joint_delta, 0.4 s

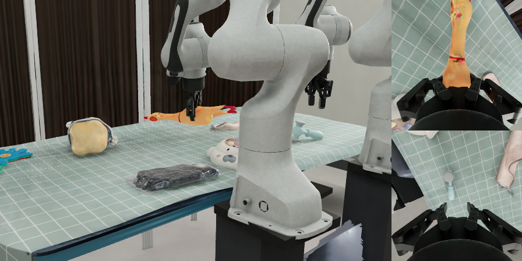R joints -43 -17 27 -164 14 148 -145, 330 -363 129, -1 0 -100, 95 -31 -1, 55. L joints -16 29 -6 -118 -6 157 -101, 583 -9 79, 13 -16 -98, 62 -76 21, 51. Camera -596 895 401, 77 -59 -24, -61 -79 1

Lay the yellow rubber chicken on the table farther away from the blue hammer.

R501500499500499500500501 L519485498465485519531460
